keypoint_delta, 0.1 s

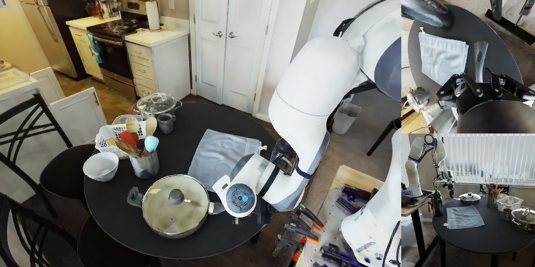R 130 737 442, 13 87 48, -7 49 -87, 55. Camera 830, -1 65 76, 100 1 0

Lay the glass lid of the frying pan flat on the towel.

R458438508517506503490514456
